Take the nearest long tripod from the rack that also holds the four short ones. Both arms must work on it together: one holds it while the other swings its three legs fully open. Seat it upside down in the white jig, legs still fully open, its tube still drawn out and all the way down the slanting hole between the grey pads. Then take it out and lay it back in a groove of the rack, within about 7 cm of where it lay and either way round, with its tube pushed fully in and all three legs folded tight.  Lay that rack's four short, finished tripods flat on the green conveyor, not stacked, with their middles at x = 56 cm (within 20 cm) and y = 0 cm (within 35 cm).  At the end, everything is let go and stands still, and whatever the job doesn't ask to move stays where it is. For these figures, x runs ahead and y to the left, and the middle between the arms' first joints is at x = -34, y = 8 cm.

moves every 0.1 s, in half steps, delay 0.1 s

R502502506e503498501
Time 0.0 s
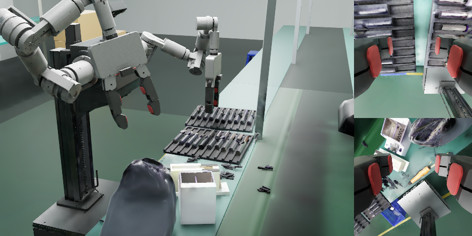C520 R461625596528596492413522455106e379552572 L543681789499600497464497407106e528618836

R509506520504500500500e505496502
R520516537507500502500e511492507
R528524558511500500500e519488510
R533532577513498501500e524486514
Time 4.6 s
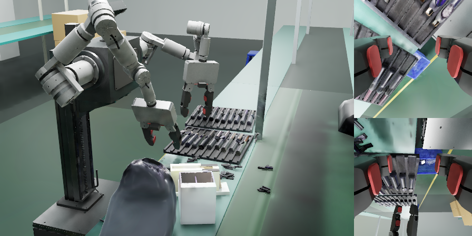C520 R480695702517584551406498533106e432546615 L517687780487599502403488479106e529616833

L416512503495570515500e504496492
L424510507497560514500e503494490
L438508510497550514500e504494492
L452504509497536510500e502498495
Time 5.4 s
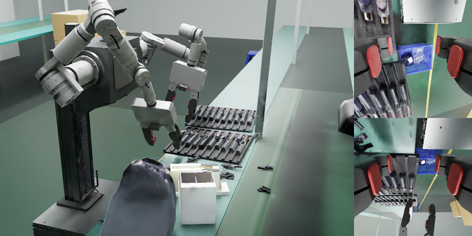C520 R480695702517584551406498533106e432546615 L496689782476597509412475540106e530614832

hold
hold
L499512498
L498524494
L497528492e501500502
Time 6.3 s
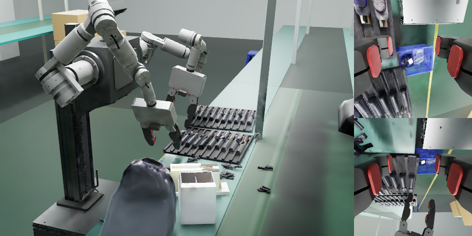C520 R480695702517584551406498533106e432546615 L495696780476597509412474540106e530614833

L493512481e500532470
L491504476e499542456
L488502473
L490500474
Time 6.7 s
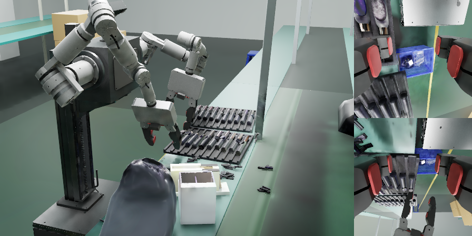C520 R480695702517584551406498533106e432546615 L493699776476597509412474540106e529619827

L490500472e495534451
L493500481e492544454
L491500480
L490500474
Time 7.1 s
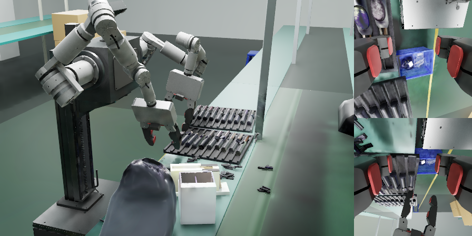C520 R480695702517584551406498533106e432546615 L491699772476597509412474540106e529625819

L490500472
L490500472e493520458
L490500472e490522457
L491500480
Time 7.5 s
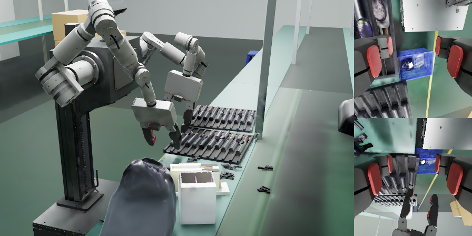C520 R480695702517584551406498533106e432546615 L490699766476597509412475540106e528627813

L493500481
L491500476
L490500472
L490500472e491510463
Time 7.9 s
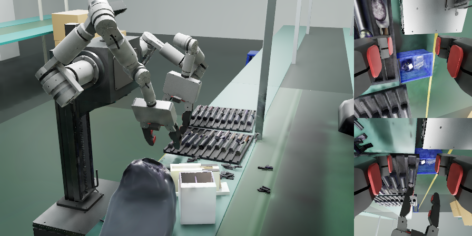C520 R480695702517584551406498533106e432546615 L488699762476597509412474540106e527628807

L490500472e488512462
L491500482
L493500481
L491500476
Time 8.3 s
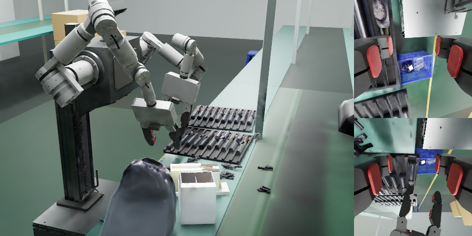C520 R480695702517584551406498533106e432546615 L486698757476597509412475540106e525629802

L490500472
L490500472
L490500472e488508466
L492500479e487510471
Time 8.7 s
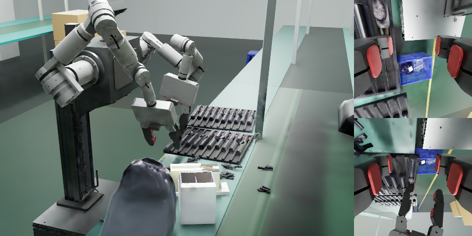C520 R480695702517584551406498533106e432546615 L484699752476597509412474540106e524629797

L492500484
L493500481
L493500481
L494500483
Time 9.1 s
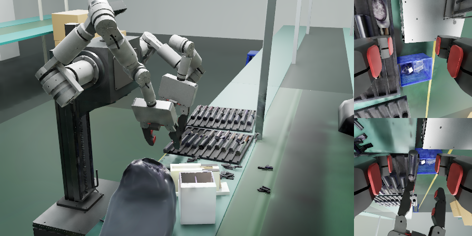C520 R480695702517584551406498533106e432546615 L482699748476597509412474539106e522630792

L494500485
L494500485
L495500487
L496498489
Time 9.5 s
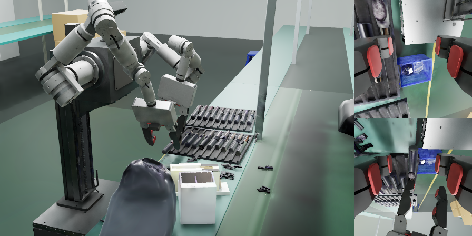C520 R480695702517584551406498533106e432546615 L481699745476597509412474539106e521629790

L496498489
L497500491
L497500492
L499488498
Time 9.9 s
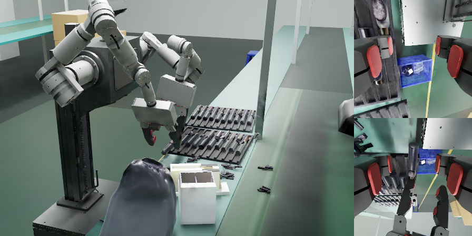C520 R480695702517584551406498533106e432546615 L480699743476597509412474540106e521629788

L501478504e499490492
L502480506
L501490502
hold
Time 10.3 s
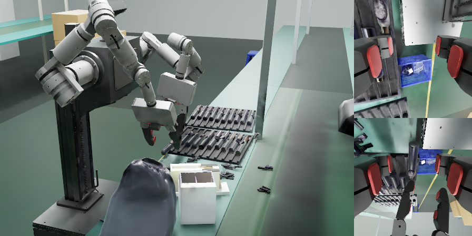C520 R480695702517584551406498533106e432546615 L481696743476597509412474540106e521628787

hold
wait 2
R501510504 L506498511
R503520508 L514494520
R502518506500502500500 L513496517
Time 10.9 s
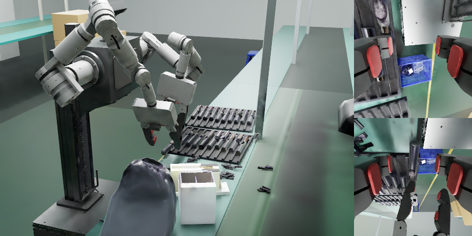C520 R481696703517584552406499534106e433547616 L481695744476597508412474540106e521627788

R501518504 L512496515
R502522506 L514496520
R500516506 L511496517
R501516502500500500493 L510496516
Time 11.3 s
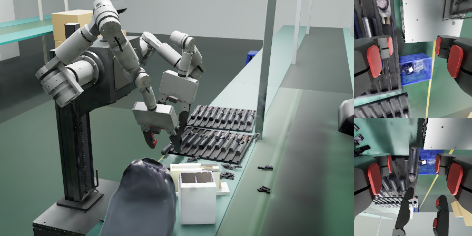C520 R481700704517584551406499534106e436549619 L484694748476597509412474539106e523627791

R500522500500500500493 L514496520
R498518501500500500489 L512498515
R498516501500500500487 L512498515
R500518500500500500487 L514496520e512486526
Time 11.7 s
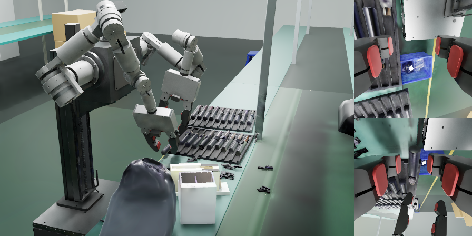C520 R481703704518584551406499535080e438551620 L487693751476597509412474539106e524627795

R500514500500500500487 L510496516e511486519
R501506502500500500487 L510498516
R501504502500500500487 L514498520
R500504500500500500487 L510498516
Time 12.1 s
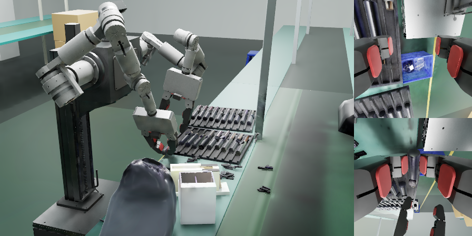C520 R481706704518584551406498535044e439552621 L489693755476597508412475540106e526626798

R501504502500500500487 L510498516
R501506504500500500490 L513498519
R501504504500498500493 L509498514e509486518
R501504502500498500493 L509500514e508484523
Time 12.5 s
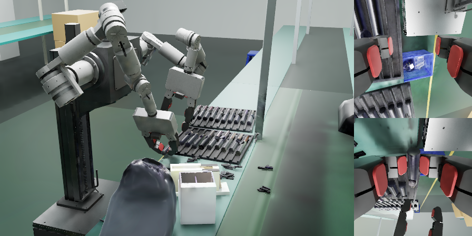C520 R482707705518584551406498535018e440553622 L491692758476597509412475540106e527625802

R501506504 L514498520
R501506502 L517498524
R500504500 L516500522
R500494500 L515500524
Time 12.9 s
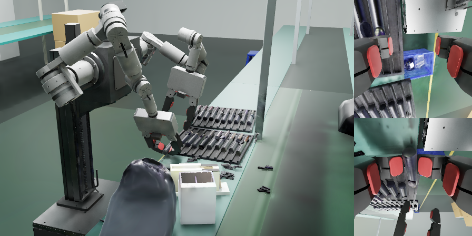C520 R482708705517584552406498534003e441553622 L494692762476597508412475540106e528624807

R500486500 L515500524
R498484501 L517500524
R500484500 L517502524e507484531
R500486500 L513500519e507482530
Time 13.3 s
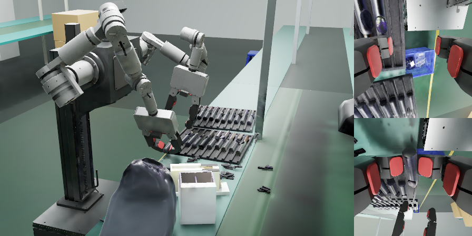C520 R482705705517584551406499534003e440552622 L498692767476597509412475540106e529624812

R500484500 L510500516
R500482500 L511502517
R500480500 L511502517
R500482500 L510502516
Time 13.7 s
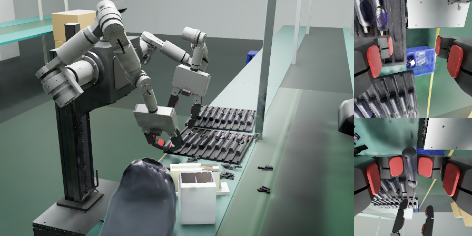C520 R482702705517584551406499534003e438550621 L500692771476597508412475540106e529622817

R502484499 L509502514
R500486500 L509502512e502488518
R500488500 L508502510e502486518
R500488500 L508502510
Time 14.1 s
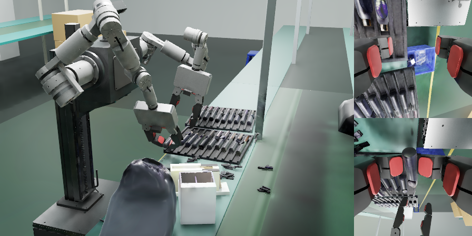C520 R482699705517584551406499534003e436548620 L502693774476597509412475540106e529622821

R499490498 L507502508
R500492500 L505502507
R500484500 L503490508
R500474500 L503480508
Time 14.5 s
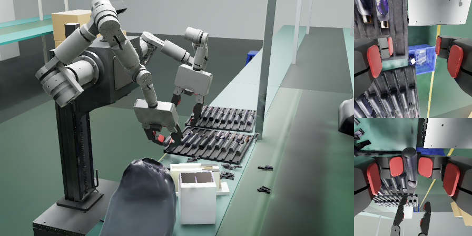C520 R482697705517584551406499534003e434547619 L503693775476597509412475540106e529621823

R500472500 L503476509
R500484500 L502486506
R500496500 L501496502
R500500500
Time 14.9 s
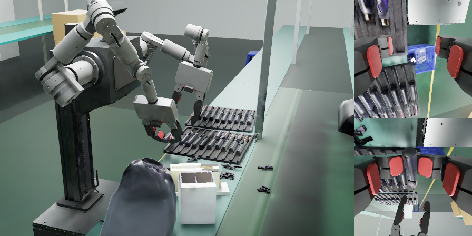C520 R482693705517584551406499534003e432545617 L504689776476597508412475540106e530618824

hold
R508498499500504500500e502502499
R533496498503508501500e509508497
R571494495504514500500e519518493
R604492487504524500500e526526490
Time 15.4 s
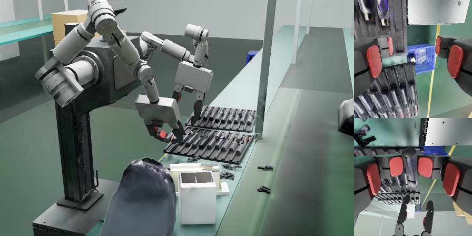C520 R484692705518584551407498536003e432546617 L504689776476597508412475540106e530618824

R629492474504530500500e531534486
R652496457504534500500e535542485
R671500433504542500500e539548485
R680504404503548501500e539554484
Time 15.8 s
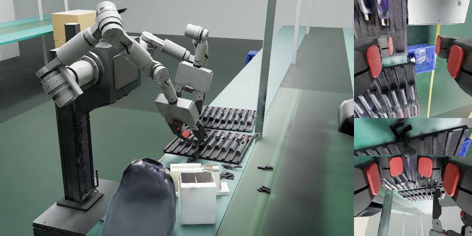C520 R516690698531582549419496559003e439554614 L504689776476597508412475540106e530618824

R682510375503552501500e539560484
R677516350501556502500e537564484
R664524325500560500500e535566485
R646524306497560499500e531566486
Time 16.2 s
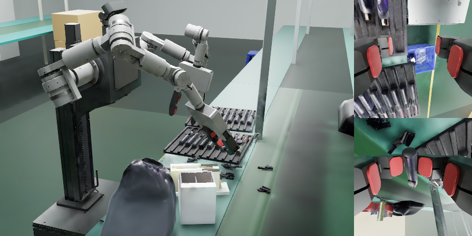C520 R555692671548581534448494585003e447566611 L504689776476597508412475540106e530618824

R624524292497560499500e527566488
R600522292497558497500e522562490
R574520302494552496500e518556491
R549516320494546496500e514550493
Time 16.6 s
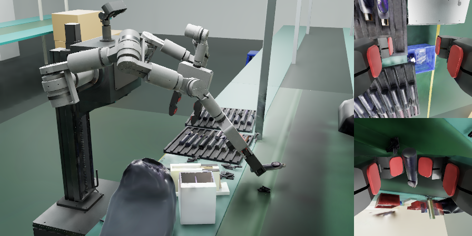C520 R580696628559580509489497599003e452579608 L504689776476597508412475540106e530618824

R532510350497538497500e511540494
R519506389497528497500e508532497
R508504435497516499500e504518499
R504502475500506500500e502508499
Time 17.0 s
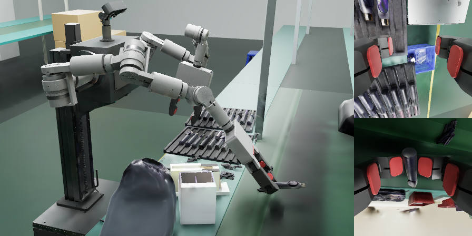C520 R586698600561579492514499599003e454586607 L504689776476597508412475540106e530618824

hold
hold
hold
hold
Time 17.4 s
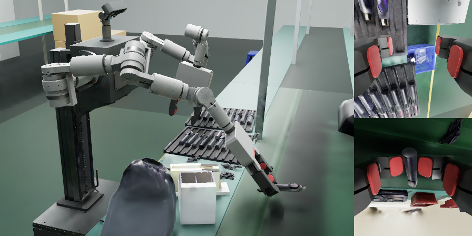C520 R586698598561579491516499599003e454588607 L504689776476597508412475540106e530619824

R500508500 L499512498
R500516500 L499524496
R498520501 L497528497
R500520500 L497528497
R500518500 L499528496
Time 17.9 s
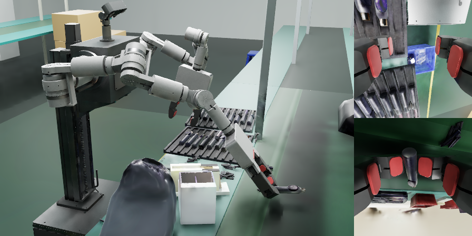C520 R586701599561579491516499599003e455589607 L503693776476597509412474540106e529621824

R500522500 L497524492
R502526499 L497522491
R500518500 L498512494
R500504500500500500520 L495504487
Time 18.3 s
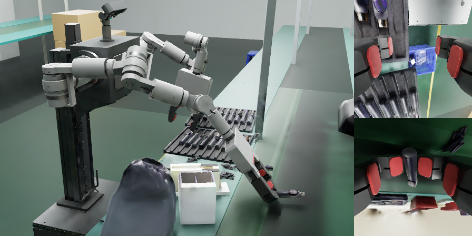C520 R586706599560579491516499599003e455592608 L502698775476597509412474539106e528625823

R500498500500500500520 L492500477
R500498500500500500508 L490500472
R500500500500500500500 L500500500
R500500500500500500513 L500500500
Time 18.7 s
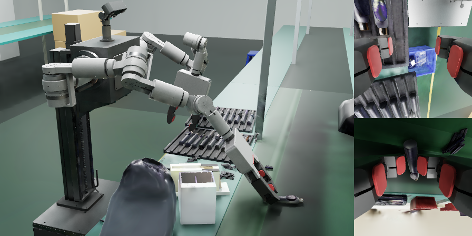C520 R586706598560579491516499599024e455592608 L501699771476597509412474540106e529625820

R504494499 L499500496
L498500494
R499510503500500500514
R501508502500500500510
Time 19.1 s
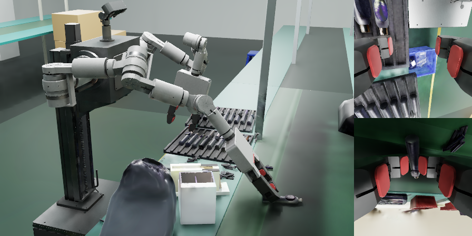C520 R587705598561579491516500599024e455592608 L501699771476597508412475540106e529625820

R499504503
R497498499500500500516 L496500489
R500492500500502500526 L492500477
R501494502 L492500477
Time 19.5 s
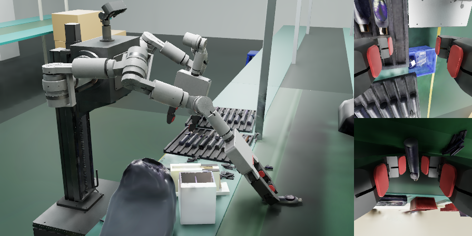C520 R586707599560579491516499599035e455593608 L500699770476597509412474540106e529625819

R500492500500500500516 L491500476
R500492500500500500514 L490500474
R500490500 L490500472e495512463
R500492500502500499508 L490500472e493514462
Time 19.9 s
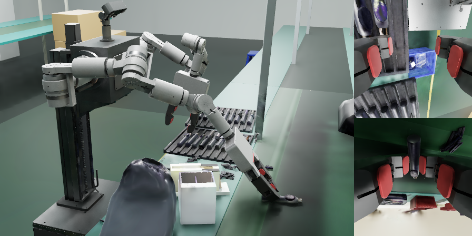C520 R586705599561579491516500599041e455591608 L498699765476597509412474540106e528625814

R500492500 L490500472
R499496498 L494500483
R500492500500500500525 L494500483
R500488500500500500511 L491500476
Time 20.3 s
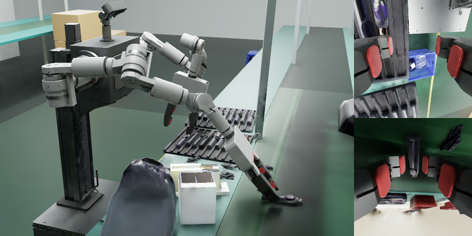C520 R586703599561579491516499599054e455590607 L497699760476597509412474540106e527627808

R500486500500500500505 L490500472
R500486500500500500508 L490500472e491508465
R499486498e497500491 L490500472e488510462
R500492500500500500512e497504491 L491500482
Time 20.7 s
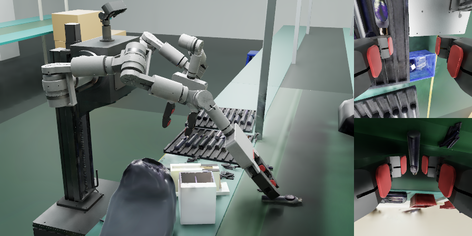C520 R586701599561579491516499599046e455589607 L495699756476597509412475540106e526627803

R499492498500500500540 L494500483
R500488500500500500540 L492500477
R499484498500500500518 L490500472
R499484498 L490500472
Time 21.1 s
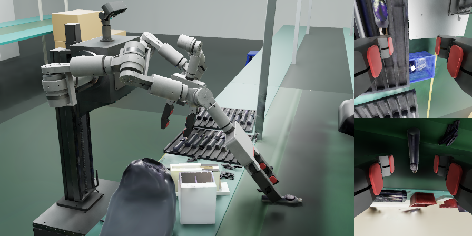C520 R586698599561579491515499599104e454588606 L493699751476597509412474540106e525628798

R500486500 L490500474e488508466
R500492500 L493500481e488510474
R500492500 L492500484
R500490500 L492500484
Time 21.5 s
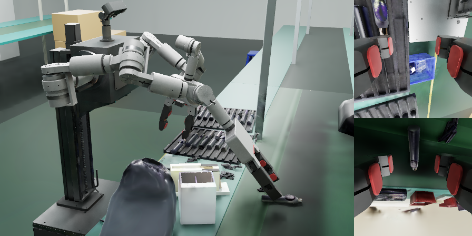C520 R586696599561579491515499599106e454587606 L491699746476597509412474540106e523628793

R500490500 L494500483
R500492500 L494500483
R500492500 L494500483
R500492500 L494500485
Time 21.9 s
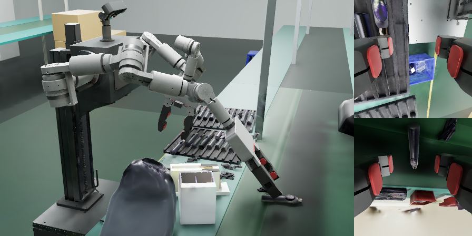C520 R586694599561579491515499599106e453586606 L490699743476597509412474539106e522628790

R500494500 L495500487
R499494498 L496500489
R500494500 L497500491
R500496500 L497500491
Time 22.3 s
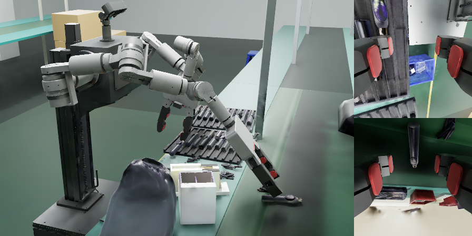C520 R586692599561579491515499599106e453585606 L489699741476597509412474540106e521627788

R499496498 L497500492
L499496496
Re499508492 L502494499
Re499510492 L503494501
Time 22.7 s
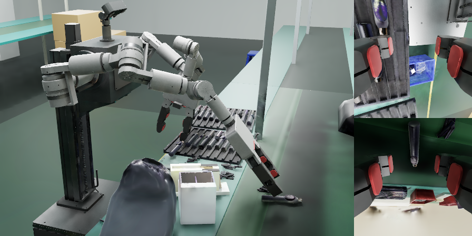C520 R587691599561579492515499599106e453585606 L489698739476597509412475540106e521627787

L501494502
L501494502
L500496500
L500496500
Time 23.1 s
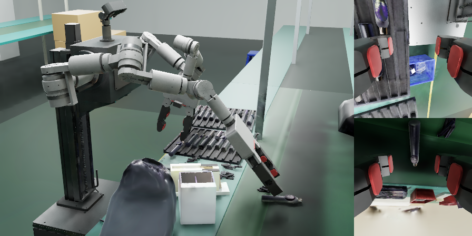C520 R587691599561579491515499599106e453585605 L489697739476597509412475540106e521626787

L501496502
L501496502
L501496502
L499494503
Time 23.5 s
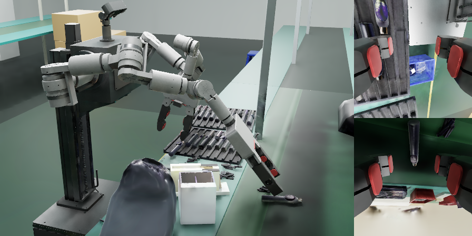C520 R587691599561579491515499599106e453585605 L489697740476597509412475540106e522626787

L500494500
L500496500
L501496502
hold
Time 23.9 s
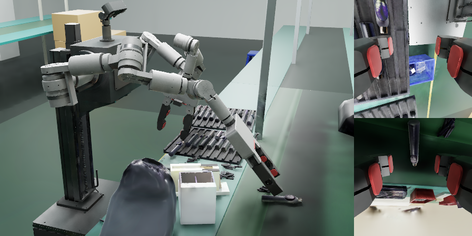C520 R587691599561579491515499599106e453585605 L489696740476597509412475540106e522625787

hold
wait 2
R497504510e501498502
R490510529499492503500e497494499
R478516561498480505500e496492495
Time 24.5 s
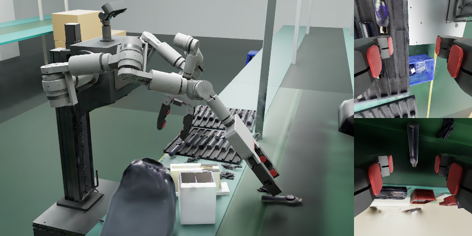C520 R586692600561579491516499599106e453585605 L489695740476597509412475540106e522625787

R465522590498472507500e492486490
R449526615501466508500e489482487
R432526634501458508500e488480485
R417522650499452509500e486478484
